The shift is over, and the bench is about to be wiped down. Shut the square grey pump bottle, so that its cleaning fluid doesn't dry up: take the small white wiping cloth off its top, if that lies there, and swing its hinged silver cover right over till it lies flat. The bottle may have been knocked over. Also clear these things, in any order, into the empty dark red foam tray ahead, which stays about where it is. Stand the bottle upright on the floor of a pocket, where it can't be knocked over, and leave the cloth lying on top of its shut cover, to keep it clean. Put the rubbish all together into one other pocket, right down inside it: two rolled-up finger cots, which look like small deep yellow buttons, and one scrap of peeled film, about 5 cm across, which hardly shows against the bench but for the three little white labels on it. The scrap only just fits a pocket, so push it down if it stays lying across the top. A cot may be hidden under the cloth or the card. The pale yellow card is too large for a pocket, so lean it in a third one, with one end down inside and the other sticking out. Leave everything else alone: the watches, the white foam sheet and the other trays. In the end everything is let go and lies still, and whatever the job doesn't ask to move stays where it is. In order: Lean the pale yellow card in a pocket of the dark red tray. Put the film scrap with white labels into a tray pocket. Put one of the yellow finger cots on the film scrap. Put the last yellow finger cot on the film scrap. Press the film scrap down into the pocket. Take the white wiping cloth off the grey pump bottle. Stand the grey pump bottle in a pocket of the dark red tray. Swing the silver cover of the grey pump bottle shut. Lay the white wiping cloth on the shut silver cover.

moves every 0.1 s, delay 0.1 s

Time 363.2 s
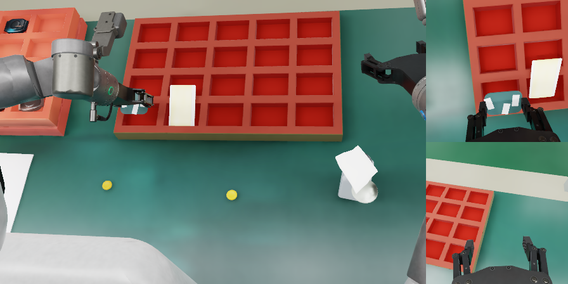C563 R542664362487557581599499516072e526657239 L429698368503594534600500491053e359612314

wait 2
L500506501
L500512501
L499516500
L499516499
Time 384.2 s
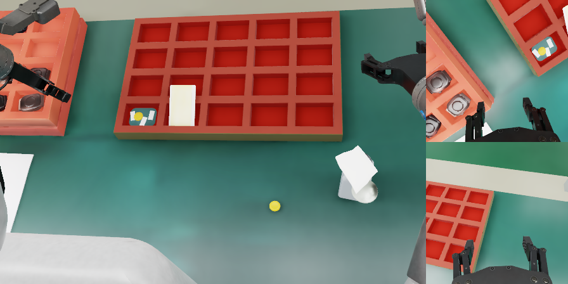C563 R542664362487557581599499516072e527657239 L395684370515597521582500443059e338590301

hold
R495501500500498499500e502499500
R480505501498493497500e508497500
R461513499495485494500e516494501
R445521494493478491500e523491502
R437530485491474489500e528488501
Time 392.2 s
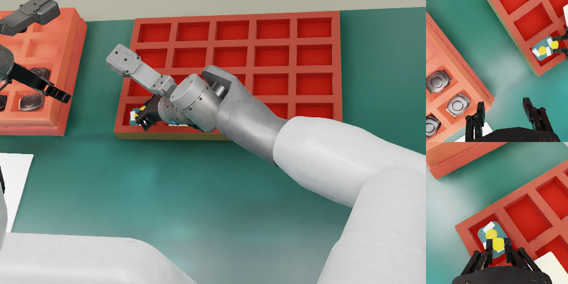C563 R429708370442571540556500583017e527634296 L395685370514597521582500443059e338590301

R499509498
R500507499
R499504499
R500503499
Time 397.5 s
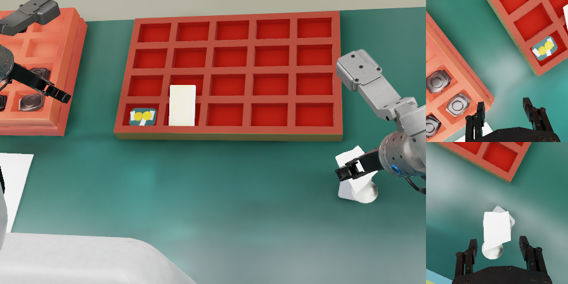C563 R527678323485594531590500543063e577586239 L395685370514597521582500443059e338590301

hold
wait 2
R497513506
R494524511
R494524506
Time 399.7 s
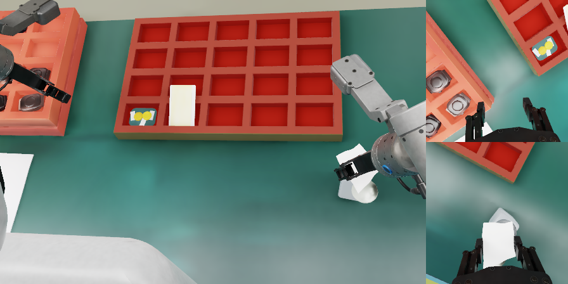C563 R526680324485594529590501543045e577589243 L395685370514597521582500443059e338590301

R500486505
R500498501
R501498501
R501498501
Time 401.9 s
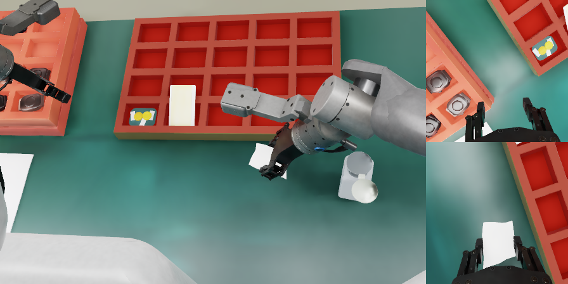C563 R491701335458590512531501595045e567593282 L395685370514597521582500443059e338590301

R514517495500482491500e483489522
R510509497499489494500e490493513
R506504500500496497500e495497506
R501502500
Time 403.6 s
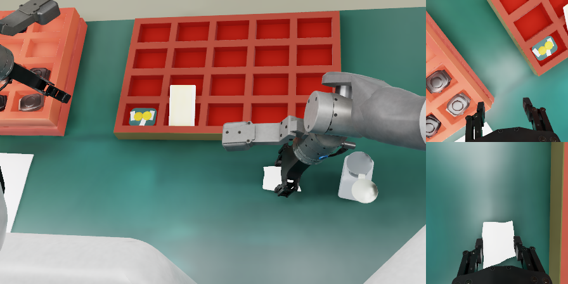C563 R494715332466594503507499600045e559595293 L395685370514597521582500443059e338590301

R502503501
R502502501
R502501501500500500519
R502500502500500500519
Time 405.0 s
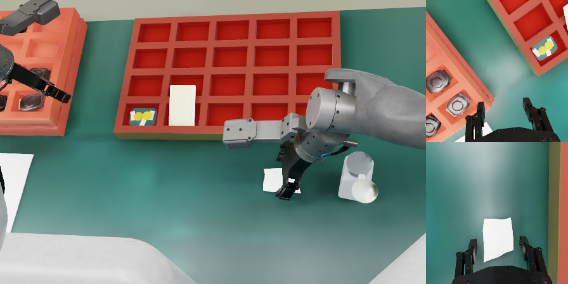C563 R495712332466594502508500600063e561594290 L395685370514597521582500443059e338590301

R499457502500500501508
R499452503501500501505e514482483
R499453503
R498471503
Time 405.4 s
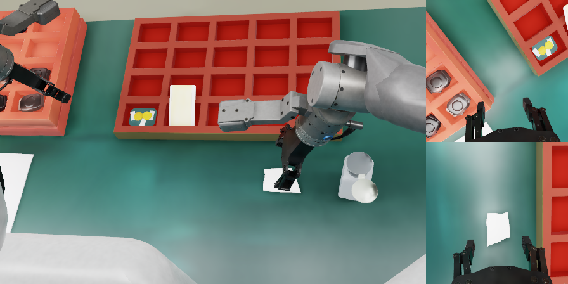C563 R495696331466594502508501600070e565588286 L395685370514597521582500443059e338590301

R498489502
R500499499
hold
hold
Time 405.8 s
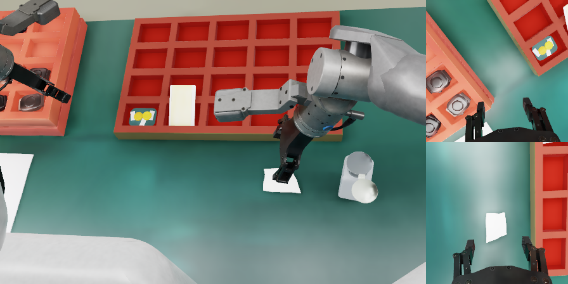C563 R495691332466594503508500600070e567586283 L395685370514597521582500443059e338590301

hold
R500500500499501502500e502502498
R499499500498502506500e506507492
R502498502498504512500e511513483
R509497504497507516500e515517474
R522496504497509518500e517519466
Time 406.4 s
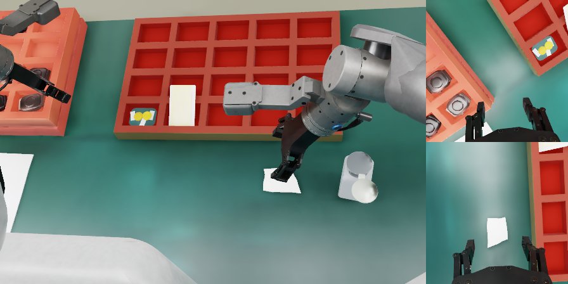C563 R495690333454589502511503599070e569589278 L395685370514597521582500443059e338590301

R537494503499509518500e517516460
R553495500501509516500e516511456
R565494495503509512500e513505455
R573494488503508508500e510499456
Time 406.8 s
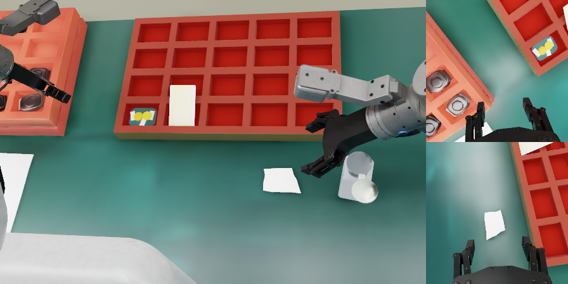C563 R510686333434575509520506598070e575594263 L395685370514597521582500443059e338590301

R573492483504506504500e507494461
R568493481504504501500e505490468
R553493482503502499500e503490477
R533496488e501493486
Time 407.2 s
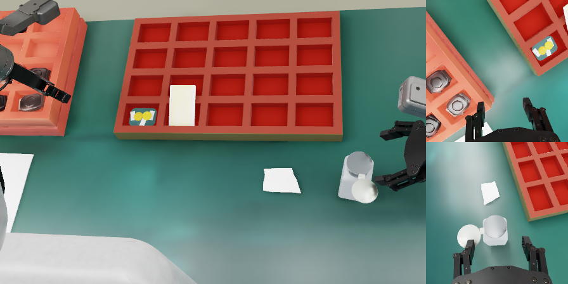C563 R537683325431570517526501597070e577592248 L395685370514597521582500443059e338590301

R514498496e500497494
R503500499
hold
hold
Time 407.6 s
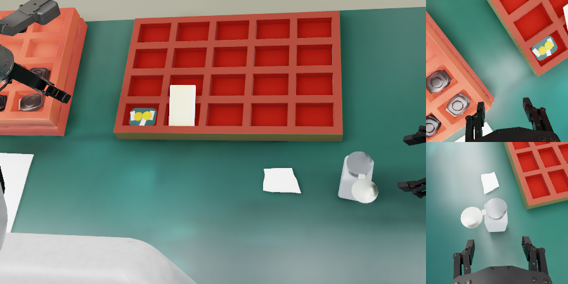C563 R543682323432571518526501596070e577591246 L395685370514597521582500443059e338590301

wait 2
R496514501
R492528502
R490528499
R490529499
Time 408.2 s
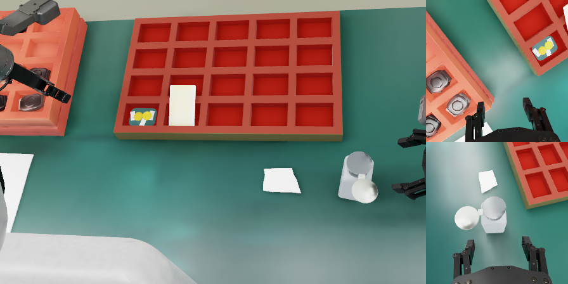C563 R541688324432570519527500596070e577593249 L395685370514597521582500443059e338590301

R489533500
R489529498
R484525500
R476524504
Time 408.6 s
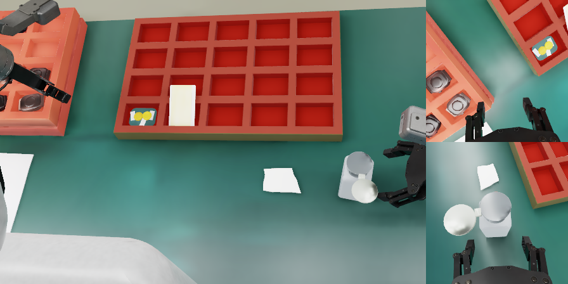C563 R537699325432570519527500596070e576598254 L395685370514597521582500443059e338590301

R478519501
R486510500
R490506500
R492504500
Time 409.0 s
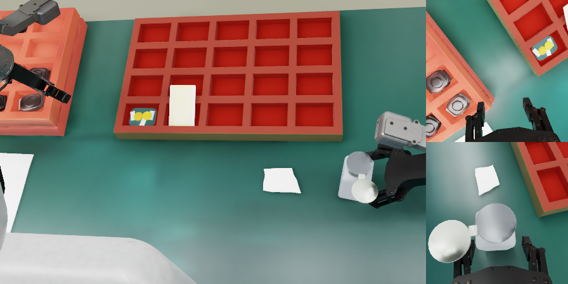C563 R531705327432571519527500596070e575602257 L395685370514597521582500443059e338590301

R496502498
R498502498500500500466
R498502498500500499466
R499501497500500500478
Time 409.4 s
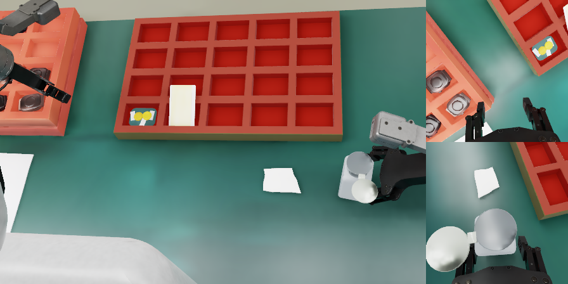C563 R529705327432570519527500596053e575602258 L395685370514597521582500443059e338590301

R500501498500500500491
R500501499500500500491
R500501499500500500491
R500495499
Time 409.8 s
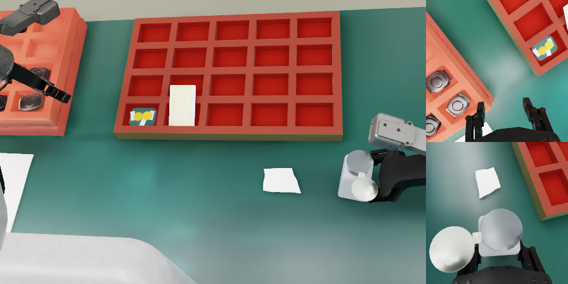C563 R529705326432570519527500596046e575602257 L395685370514597521582500443059e338590301

R500489499
R500475501
R499465503
R499460506
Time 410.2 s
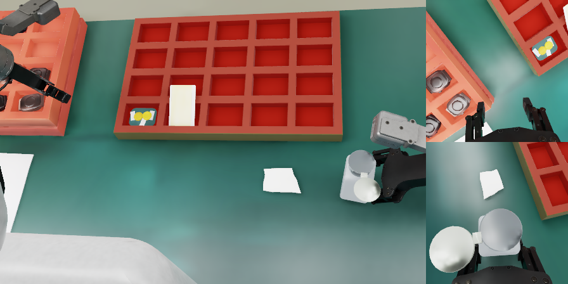C563 R529700325432571518527501596046e576599254 L395685370514597521582500443059e338590301

R498460505
R498474505
R499489504
R499497502
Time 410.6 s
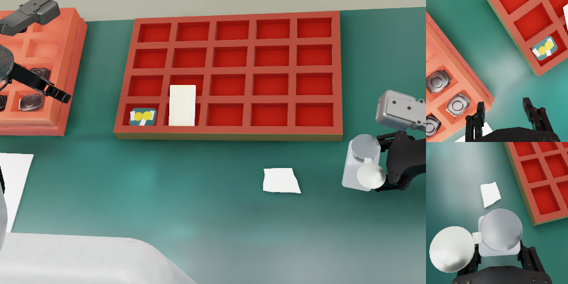C563 R529689326432571519527500596046e577594249 L395685370514597521582500443059e338590301

R499497502
R499497502
R499497502
R499498502
R499499502
hold
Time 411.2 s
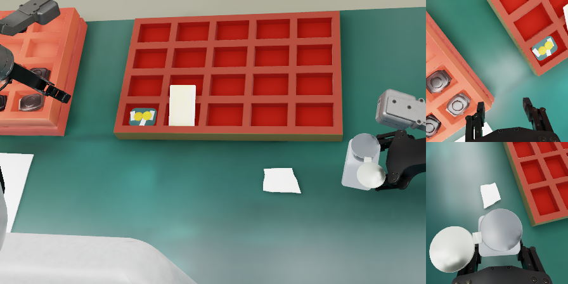C563 R529688326432571519527500596046e577594250 L395685370514597521582500443059e338590301

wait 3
R496500506500499500490e499503505
R484502520502497500490e497509517
R469503537504495499490e493517532
R455502549505493499490e487521544
R445497556507492500490e481522551
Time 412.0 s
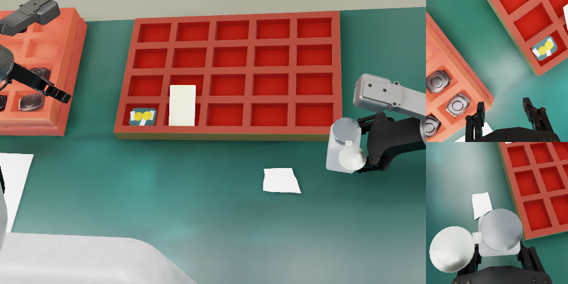C563 R521689336432571518522497598046e575598259 L395685370514597521582500443059e338590301

R440492557508491499490e476519552
R441489551507492499490e474515548
R449488541506494499490e476509539
R468492525504497499490e484504524
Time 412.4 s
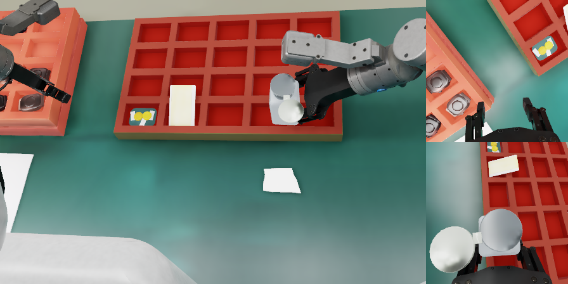C563 R498686358430570517510487599046e568605277 L395685370514597521582500443059e338590301

R488497510e493502509
R499501502
hold
R501502499
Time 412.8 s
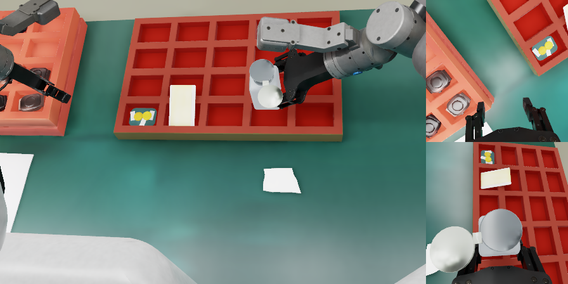C563 R493684363431570517509484598046e564606283 L395685370514597521582500443059e338590301

R501502499
R501502499
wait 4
R500511500
R500522500
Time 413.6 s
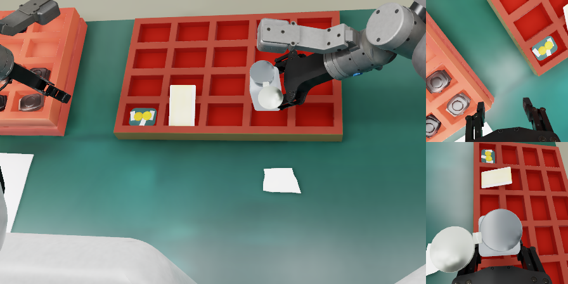C563 R493685363431570517509484598046e564607283 L395685370514597521582500443059e338590301

R499525498
R499524498
R499518499
R499513498
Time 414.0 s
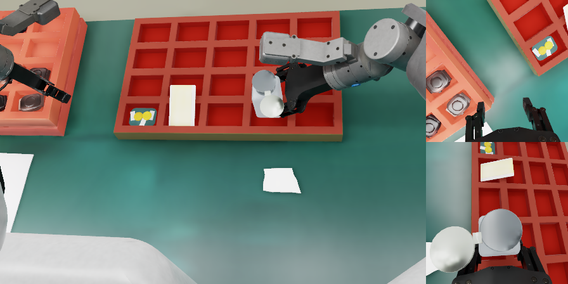C563 R493694363431570518509484598046e562610284 L395685370514597521582500443059e338590301

R499509497
R499507496
R499507494
R499506493
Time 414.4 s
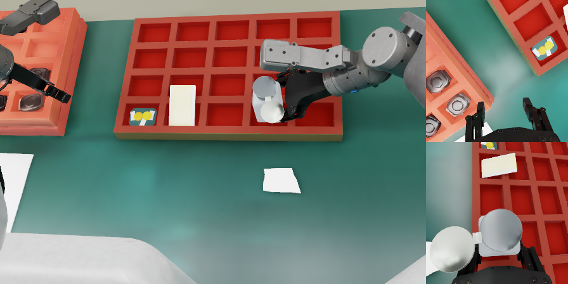C563 R493697363431570518509484598046e561611285 L395685370514597521582500443059e338590301

R499506495498499501490
R500506498496499501490
R500507501494500500490
R499506502493500500490
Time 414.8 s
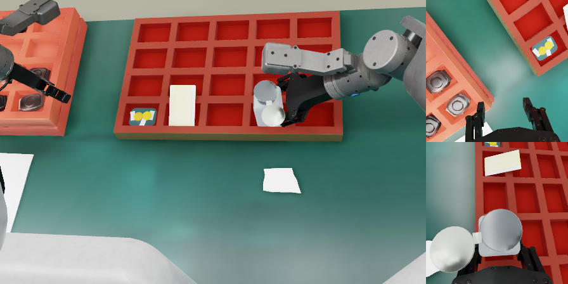C563 R493699361430570516509487599046e560612285 L395685370514597521582500443059e338590301

R499505503493499500490
R499505503494499500490
R499506503495500500490
R499504503496500500490
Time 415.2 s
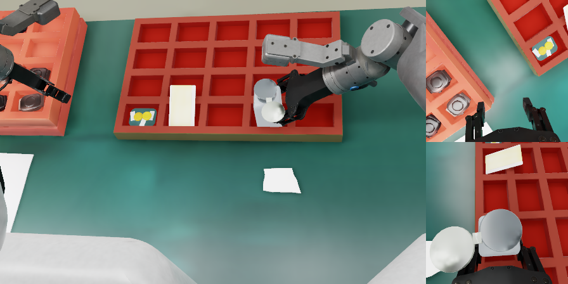C563 R493701362430571509509496600046e556614289 L395685370514597521582500443059e338590301

R500502501
hold
hold
hold
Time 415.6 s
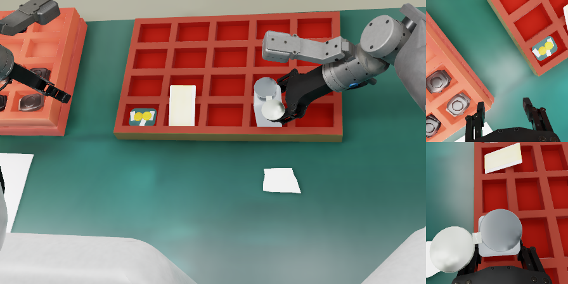C563 R493702363430571506509500600046e554615291 L395685370514597521582500443059e338590301

R499501500500500500521
R499501500500500500521
R500501500500500500515
hold
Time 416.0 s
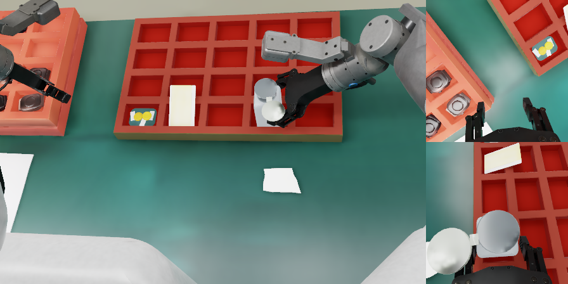C563 R493702363430571506509500600064e554615291 L395685370514597521582500443059e338590301

hold
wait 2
R512498499
R523497498
R528498500
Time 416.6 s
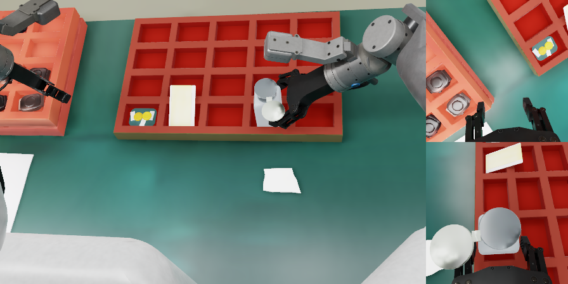C563 R495702363429570506508500600066e554615291 L395685370514597521582500443059e338590301

R517499501
R512496501
R513494500
R514494502
